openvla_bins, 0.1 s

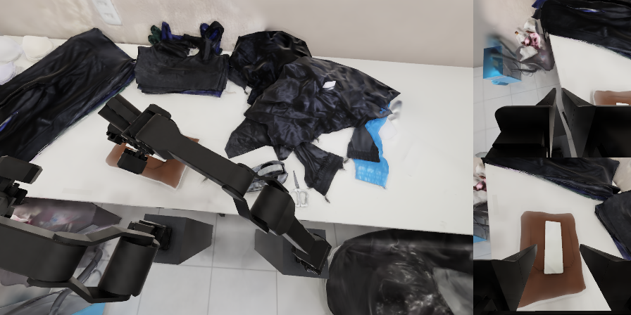R -281 -52 573, -54 -4 84, 38 -90 20, 70. L -497 104 424, -49 18 85, 28 -90 35, 9. Camera 667, 1 -36 -93

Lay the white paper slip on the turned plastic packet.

129 128 124 128 128 128 207 128 128 128 128 128 128 27
